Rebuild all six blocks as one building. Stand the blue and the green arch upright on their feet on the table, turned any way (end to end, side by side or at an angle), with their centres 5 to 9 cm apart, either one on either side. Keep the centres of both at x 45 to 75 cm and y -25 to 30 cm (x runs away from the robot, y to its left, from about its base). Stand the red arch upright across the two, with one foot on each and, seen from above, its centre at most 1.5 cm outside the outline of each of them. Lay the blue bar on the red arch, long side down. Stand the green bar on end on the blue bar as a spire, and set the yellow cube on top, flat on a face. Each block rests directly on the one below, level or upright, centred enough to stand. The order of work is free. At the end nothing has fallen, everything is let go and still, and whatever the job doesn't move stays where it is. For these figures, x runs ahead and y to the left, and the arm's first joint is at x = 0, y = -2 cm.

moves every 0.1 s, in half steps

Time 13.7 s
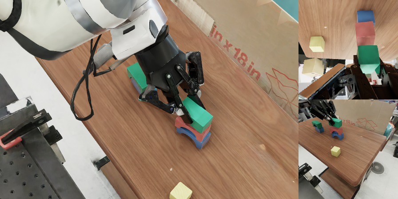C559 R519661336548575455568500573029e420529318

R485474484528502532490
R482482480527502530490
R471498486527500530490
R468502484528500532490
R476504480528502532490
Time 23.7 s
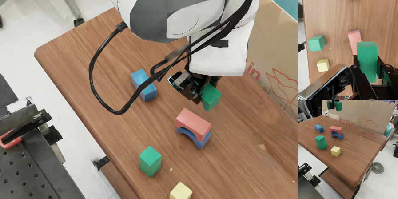C559 R521646339501600500576499565029e432517291

R544474458499492502490
R545480460500492500490
R546484458500492500490
R532520468500492500490
R520552484501492502490
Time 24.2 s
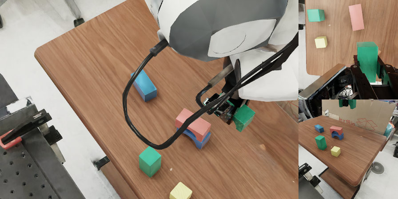C559 R532644327500600499571501570029e436519289

R513566494500494500490
R510562497502494499490
R504556501502492499490
R501564504502492499490
R503570503
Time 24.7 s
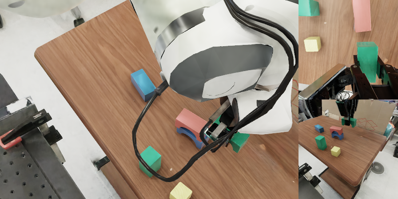C559 R533661326500600500567500574029e444526293

R501560504500496500490
R501552502
R503538503
R503528503
R503522503
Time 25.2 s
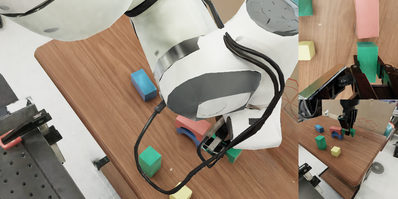C559 R533672326500600499566501575029e449532296

R501524504
R501522504
R501516502
R502510501
R502510501
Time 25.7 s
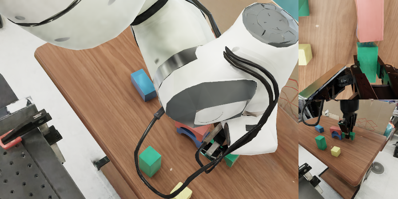C559 R533677326500600499566501575029e451534297

R501514504
R501516504
R501510504
hold
hold
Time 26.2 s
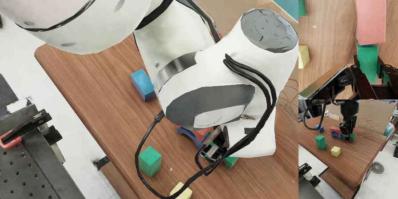C559 R533679327500600499566501575029e452536298

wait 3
R500504500
R500508500
R500512500502500501490
R502512499
R504506499500500500528
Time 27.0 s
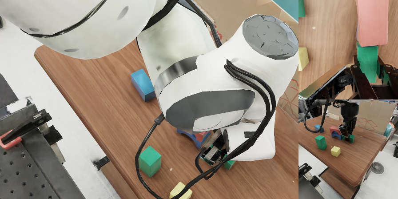C559 R533680326499600501566500575029e453536298

R502504501499500498528
R501502502499500498528
R499504498500500500518
R499488498498498501509
R500474500498496501500
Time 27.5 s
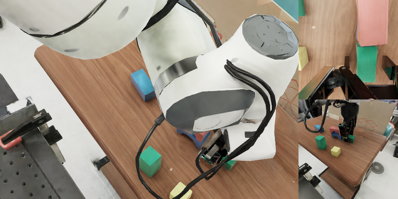C559 R533679327499600501565500576057e452536297

R497448503499496498500
R491434505499496498500
R477432509498496501500
R471436517498496501500
R467456522498496499500
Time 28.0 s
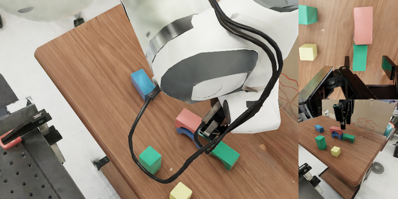C559 R530664331499600501562500579056e444527295

R463472523
R468484520498498501500
R478494517
R482502509500498500500
R481508512
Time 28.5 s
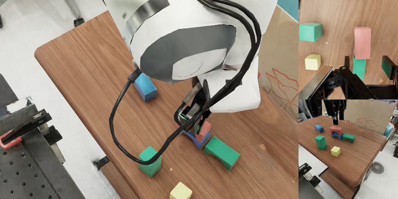C559 R523661335499600500560500580056e440524295

R482506511
R488502510498500499500
R491502507
R495506504499498498500
R496512499
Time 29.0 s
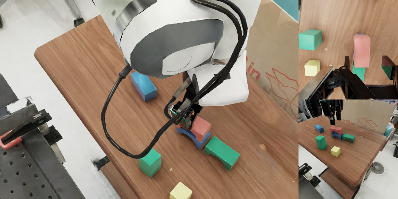C559 R520662338500600500559500581056e439523296

R496514501499496498500
R497510503
R499504502
hold
hold
R501514498
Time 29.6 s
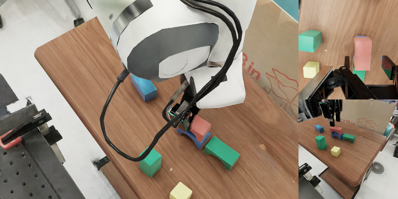C559 R519664338500600500558500581056e439524296

R501528498
R502540499
R502538501
R501530504
R501526504
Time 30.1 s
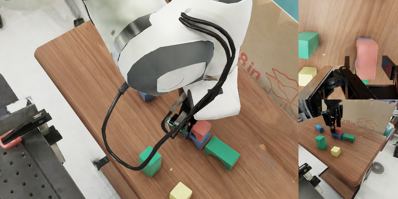C559 R519672337500600499558500581056e443528299

R501518504502500501460
R501510504501500502460
R502502501500500500460
R501500502500500500460
R500502500500500500468
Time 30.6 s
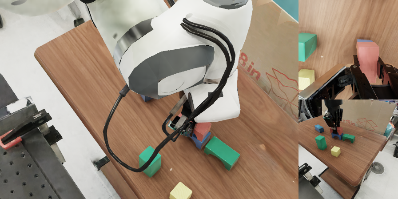C559 R520674338500600500558500581030e443529299

R500502500500500500471
R500488500500504500471
R502474499500506500471
R510460491500506500490
R518456482500506500490
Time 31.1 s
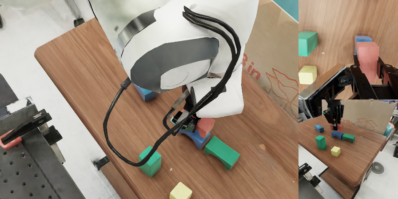C559 R521668337500600500561500579030e442527298

R523484479500506500490
R518506484
R514518490501502502490
R513512494
R513504494500502500490
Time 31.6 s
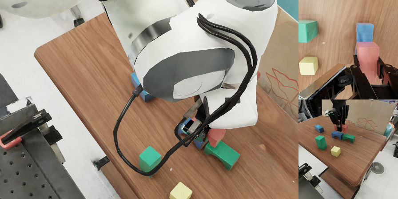C559 R526669333500600500564500577030e444528297

R508504498
R506508498500502500490
R506510498500504500490
R507512496
R504508501
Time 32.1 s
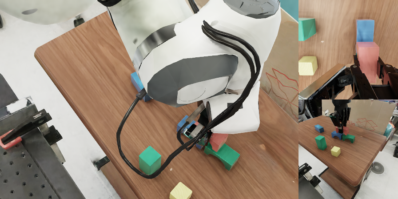C559 R527671332500600499565501576030e445529298

R502502501
hold
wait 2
R501504502
R500510500
R500512500
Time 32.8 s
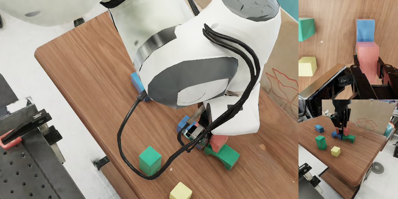C559 R527672332500600499565501576030e446530298

R502510501
R502504501499502498527
R501502502499502498527
R500504500500500500527
R500502500500500500518
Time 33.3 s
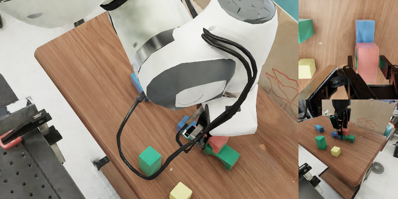C559 R527673332500600499566500575052e446530299

R497490503500504500509
R492476509500508500500
R472466527500510500500
R457466539500512500500
R465482531500508500500
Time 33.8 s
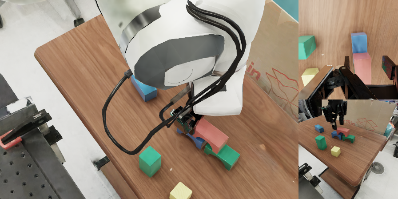C559 R521667339500600500571500570057e441527299

R467490528498506501500
R464492533498508501500
R453488547498508501500
R451492547500510500500
R457498537500510500500
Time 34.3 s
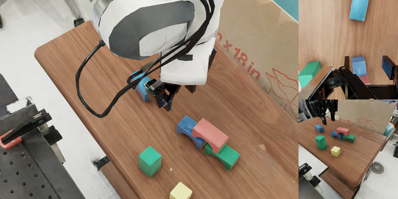C559 R511666349500600500577500564057e436525302

R459498539500508500500
R453502547500508500500
R460504541500510500500
R462508536500508500500
R474506526
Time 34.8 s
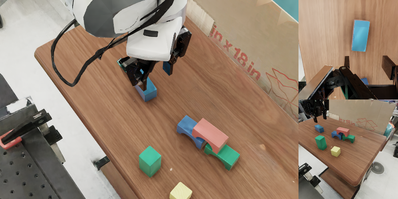C559 R501666359500600500581500559057e432524305

R483510520500506500500
R485512515500508500500
R486514517
R488510516500504500500
R491508511
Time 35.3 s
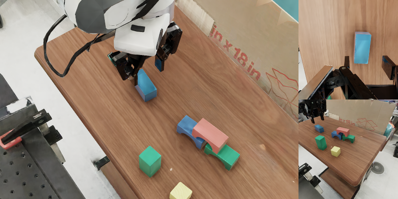C559 R498668363500600500583500556057e431525308

R494506508500504500500
R494510508500506500500
R495512506500508500500
R497514505500510500500
R499510504
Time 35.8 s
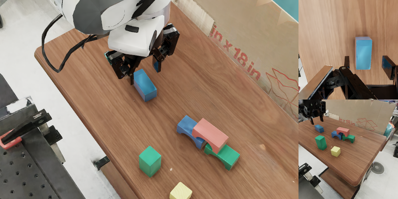C559 R496671365500600500587500550057e431527309

R501504502
hold
hold
R500514500
R500526500
R501538502
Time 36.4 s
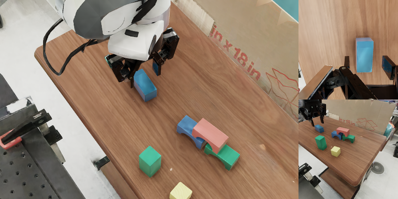C559 R496675364500600499587500550057e432528311

R501538504
R501530502
R502524499
R502516501502498499460
R501510504502498499460
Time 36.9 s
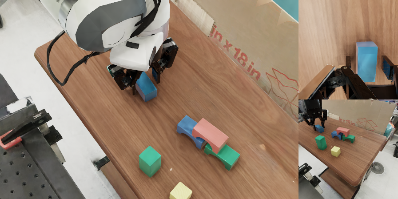C559 R496681365500600500587500550048e434532314

R499504502500500500460
R500502500500500500460
R500502500500500500468
R500502500500500500472
R501488498500496500472
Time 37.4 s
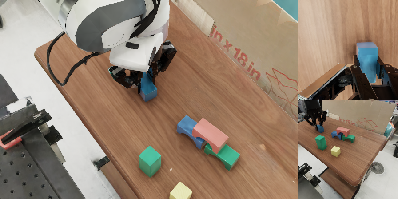C559 R496681365500600500586500551029e434532313

R505474494500492500472
R517452480500490500490
R529440464499490502490
R542442450499488502490
R545448447500488500490
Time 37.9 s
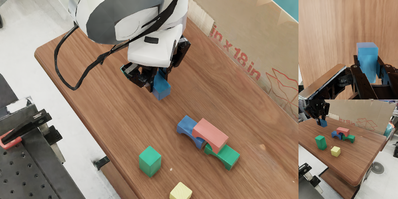C559 R504669358500600500581500558029e434526306

R545460447500490500490
R541468449500490500490
R531478464500492500490
R533480463500492500490
R536480458498490501490
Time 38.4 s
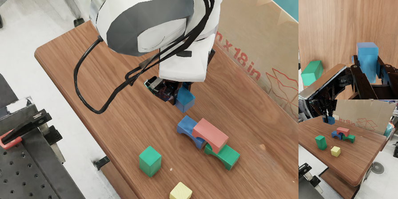C559 R513662347500600500576500565029e435523300

R538480458498492501490
R536486460500494500490
R530494468500492500490
R533496463500494500490
R524496474
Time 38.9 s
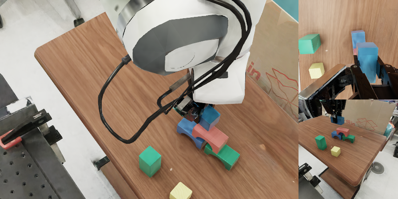C559 R523660337500600500573500569029e438523296

R516502485500494500490
R513508488501494502490
R516512483501496502490
R515510487500496500490
R509506493
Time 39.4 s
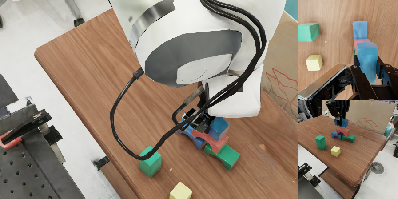C559 R526661333500600500570500572029e440525296

R507504496500496500490
R505508494500494500490
R505510496500494500490
R502514499500492500490
R504508499
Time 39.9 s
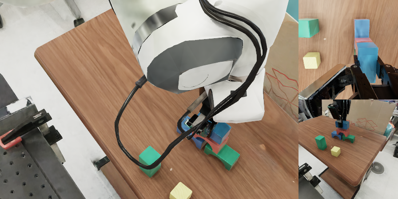C559 R527664332500600500566500575029e442526296

hold
hold
hold
hold
hold
hold
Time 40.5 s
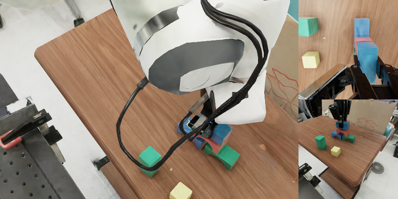C559 R527664332500600500566500575029e442526296

hold
R498504501
R498510501500502500490
R498512501
R501512502
R501508502499500498528
R501504502499502498528
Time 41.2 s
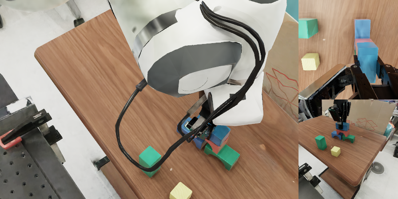C559 R527666332500600499566500575033e443527297

R500504500500502500528
R500502500500500500519
R502488499500500500509
R502474499
R488450493500504500500
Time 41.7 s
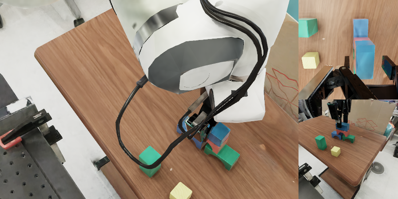C559 R527662332500600500567500574056e441525296

R474436489
R450456479
R436486473
R430508466500504500500
R457502481
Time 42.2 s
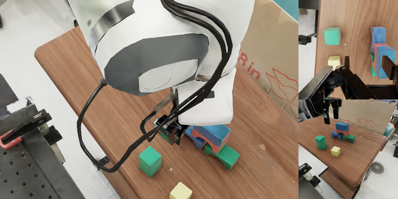C559 R514656327500600500568500573056e432517289

R460504483
R457514481
R448522478
R465510485
R476510488
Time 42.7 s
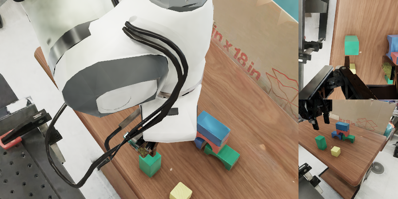C559 R504658323500600500569500573056e428514286

R481514491499504498500
R481516491
R486512494
R490508493
R493506496
